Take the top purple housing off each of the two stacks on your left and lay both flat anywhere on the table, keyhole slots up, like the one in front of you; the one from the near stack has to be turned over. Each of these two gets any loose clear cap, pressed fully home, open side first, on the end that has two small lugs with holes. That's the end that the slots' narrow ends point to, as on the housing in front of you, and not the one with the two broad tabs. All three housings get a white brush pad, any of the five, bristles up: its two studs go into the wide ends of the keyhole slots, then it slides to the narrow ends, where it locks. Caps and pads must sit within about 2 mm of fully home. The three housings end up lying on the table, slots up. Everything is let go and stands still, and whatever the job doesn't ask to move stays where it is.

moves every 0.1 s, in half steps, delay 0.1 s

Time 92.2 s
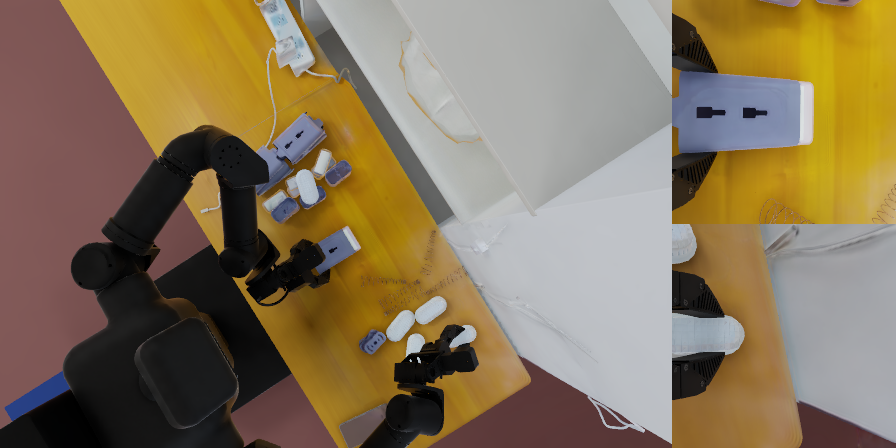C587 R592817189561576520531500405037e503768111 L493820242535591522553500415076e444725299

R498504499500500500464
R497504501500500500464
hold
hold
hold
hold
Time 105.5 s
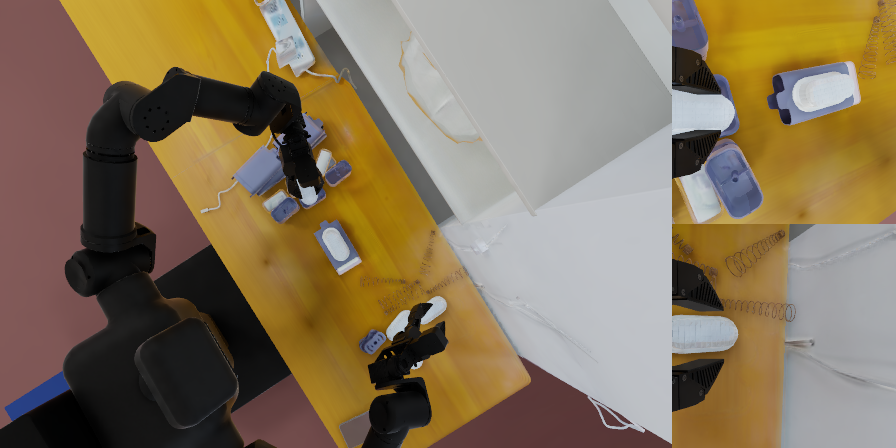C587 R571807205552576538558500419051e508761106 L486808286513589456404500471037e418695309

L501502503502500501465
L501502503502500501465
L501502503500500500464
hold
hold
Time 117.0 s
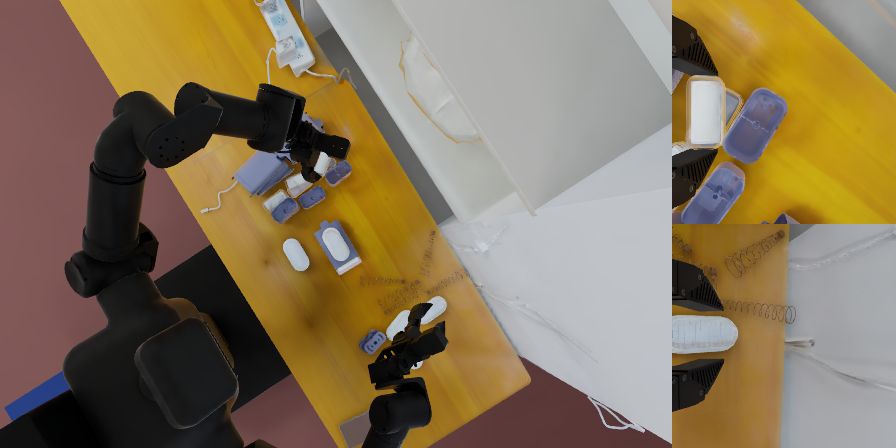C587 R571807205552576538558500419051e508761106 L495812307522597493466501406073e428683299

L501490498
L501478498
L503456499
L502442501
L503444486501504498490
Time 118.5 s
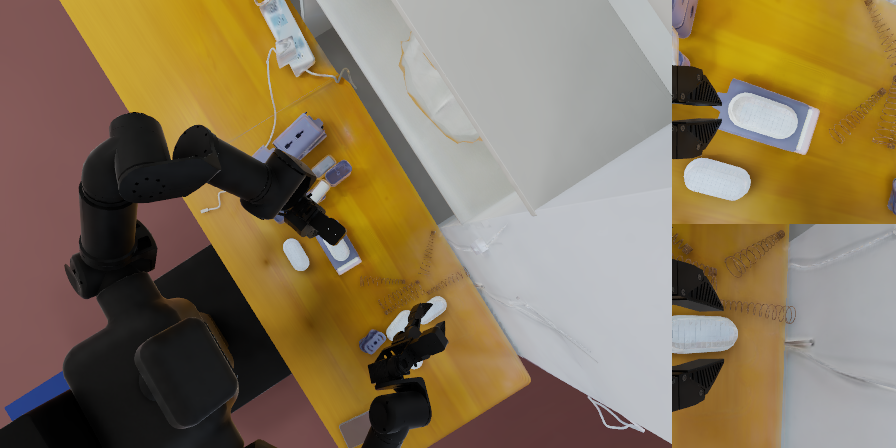C587 R571807205552576538558500419051e508761106 L493799262518597486436501423007e431669285

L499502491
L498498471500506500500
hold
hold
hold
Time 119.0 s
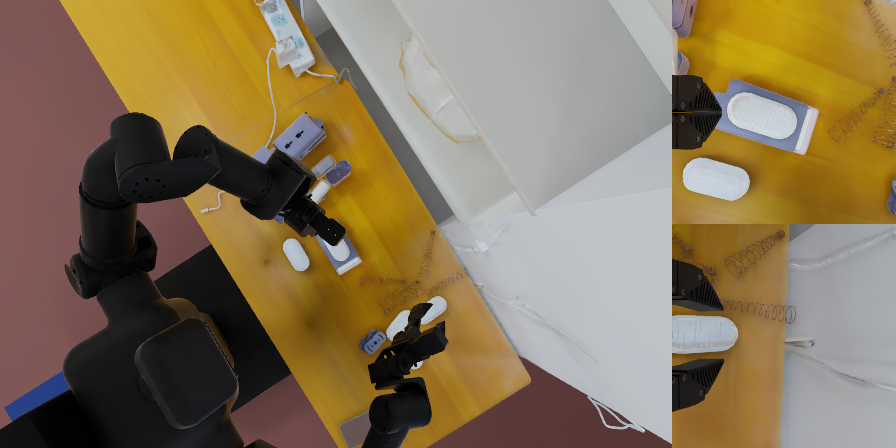C587 R571807206552576538558500419051e508761106 L493799262518597487436502424000e430669286

hold
L499500508500484500514
L500500517498468499507
L497500531499448497511
L498502540501432498507e468512533
L495502541501428498515e470514534
L498502533497426497511
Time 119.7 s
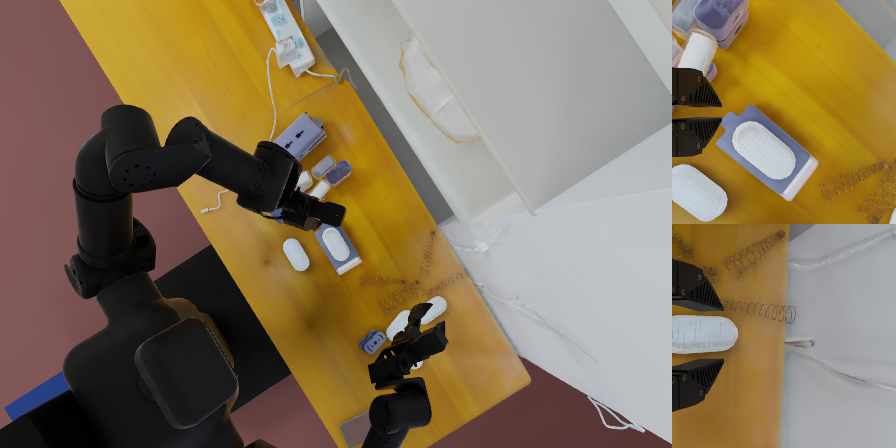C587 R571807206552576538558500419051e508761106 L493799269524597497475503403012e427670289

L494504534499426497516
L494502538499428497512
L495502537499428497517
L496504539499426497512
L494506532499430497515e481548544
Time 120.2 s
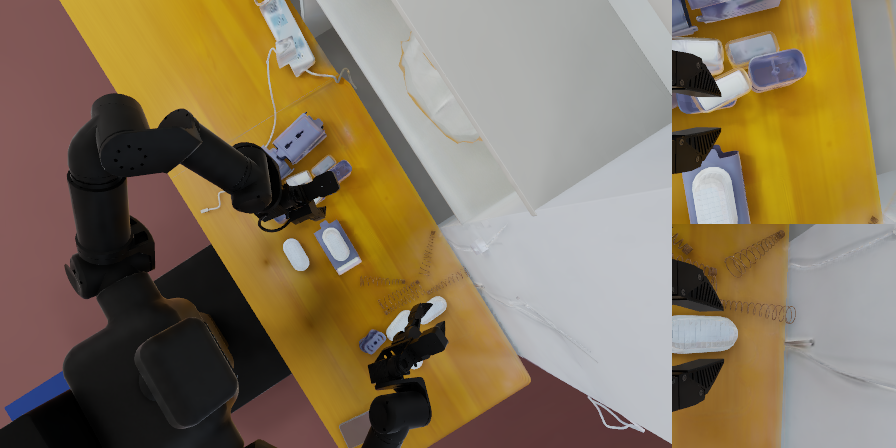C587 R571807206552576538558500419051e508761106 L493800280523596513544502410035e422673295

L495504530499434497511e480562552
L499504515497452497510
L502502507497470497506
L501502503498486499500e493526519
Le492520514
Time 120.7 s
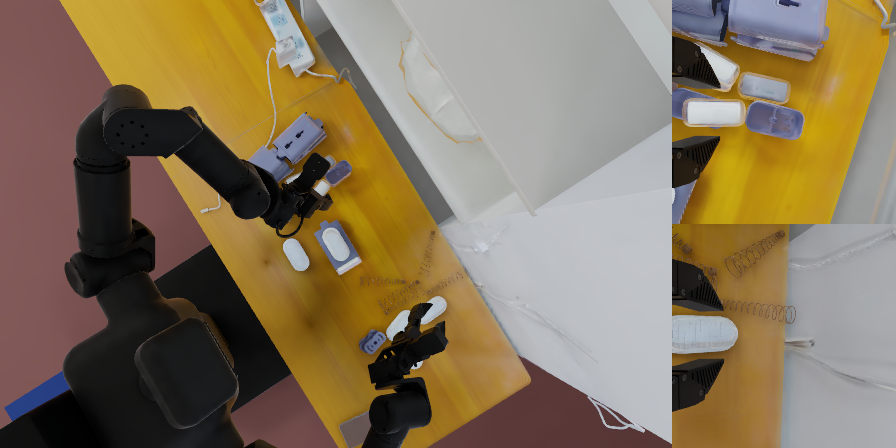C587 R571807206552576538558500419051e508761106 L492800286517596522579500439050e420682302

hold
hold
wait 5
L500516500
L500534500500502500500
L497548501e507554522
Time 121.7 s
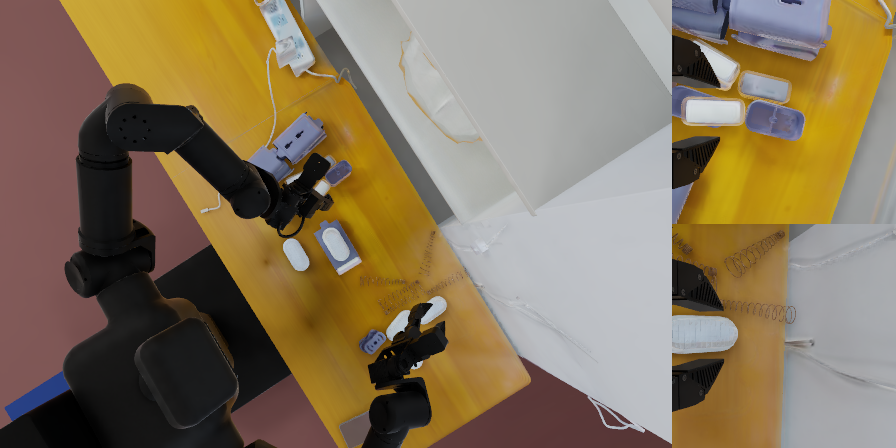C587 R571807206552576538558500419051e508761106 L492802286517596522579500439051e420686304

L497556503500502500500e502568529
L496546499
L497530497
L503512499500500500460e491534514
L500506500500502500460e483536517
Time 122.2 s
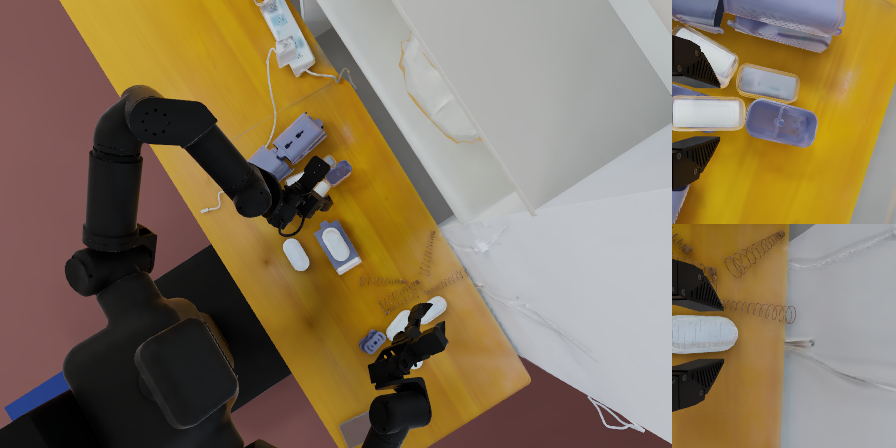C587 R571807206552576538558500419051e508761106 L492812287517596522578500438046e422696308

L501504498498500499460
L497504497499500502467
L496504499499500502467
L496504499499500502467
L496504499
L496502499
L496502499
L496502499
L496502499
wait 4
L496490499
L495478496
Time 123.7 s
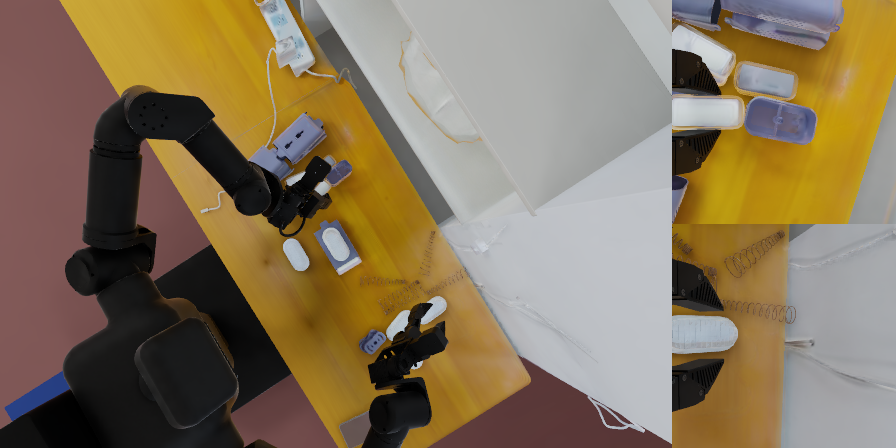C587 R571807206552576538558500419051e508761106 L492812287517596521578500438034e418699310

L498456495
L504438495e459500512
L508434484502502494490e461508513
L509442469500506496490
L508466433499516497490
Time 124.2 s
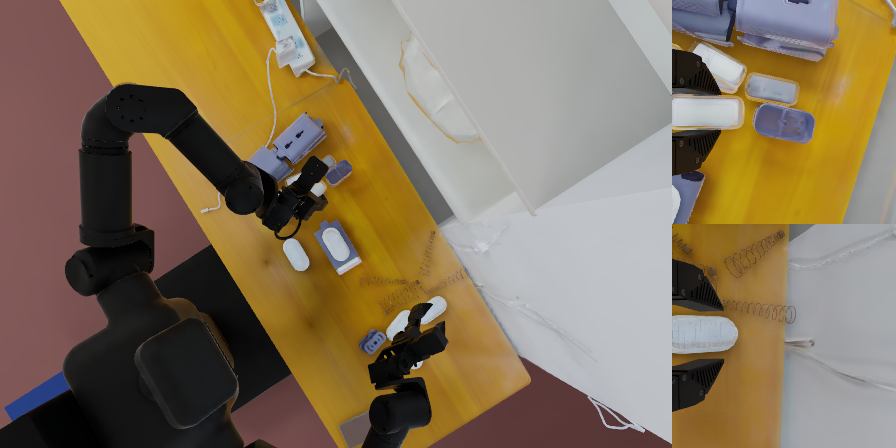C587 R571807206552576538558500419051e508761106 L490802284516596521578501437034e414699311

L510482410500524496490
L505494391501528496490e548518490
L505496389501528496490e554526488
L503498384496528499490
L506496387499528497490
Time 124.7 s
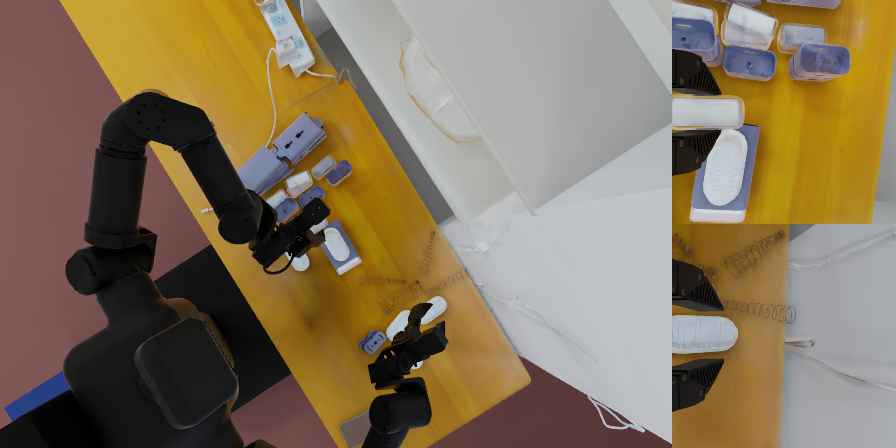C587 R571807206552576538558500419051e508761106 L490800260521596517563501422034e424701308

L505496389499528497490
L504496388499528497490e569524464
L505496391499526497490e569530460
L504498386499528497490
L509516414499522497490
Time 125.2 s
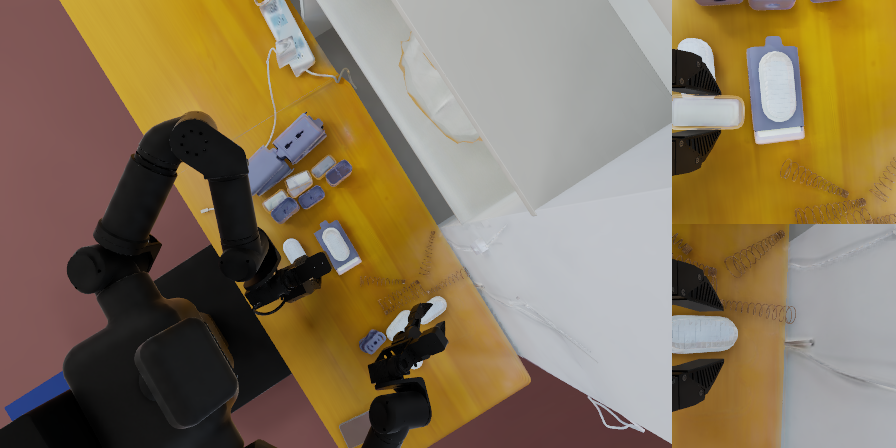C587 R571807206552576538558500419051e508761106 L490800231524596511541500409034e442705299

L510536440499514497490
L506560472
L504574491e519562488
L503570503e510562497
L499558502
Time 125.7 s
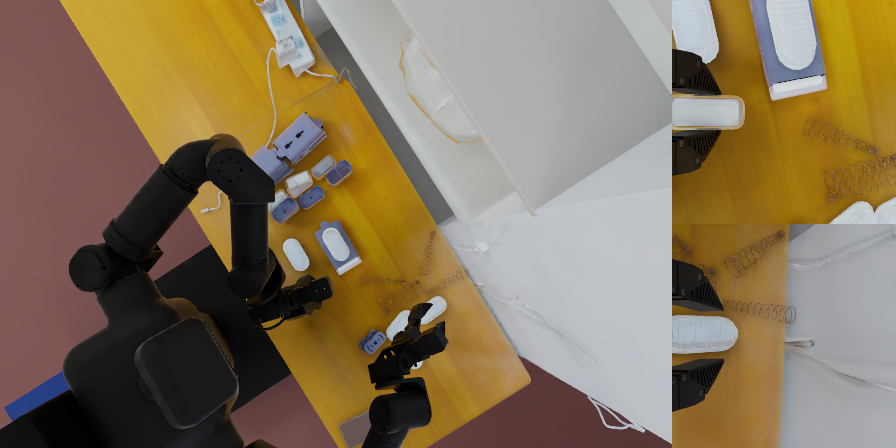C587 R571807206552576538558500419051e508761106 L491813221526596509532500405034e452713291

L504534500
L506520500
L509506499e496520505
L508500501e493516506
L507496498
